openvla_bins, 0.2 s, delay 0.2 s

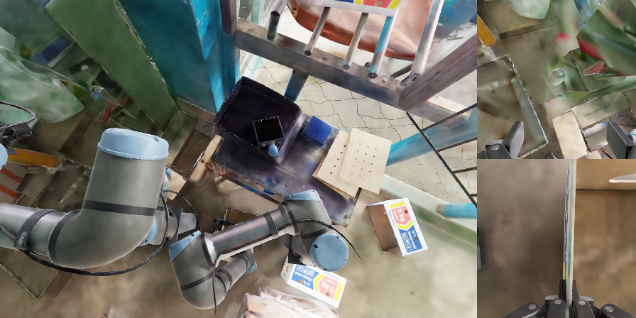R -100 432 1409, 2 14 99, 98 18 -5, 5. L -690 -55 771, -5 -13 99, 75 -66 -5, 88. Camera 1626, 0 -23 -97

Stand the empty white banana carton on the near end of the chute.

126 129 125 128 128 127 0 128 128 128 128 128 128 255
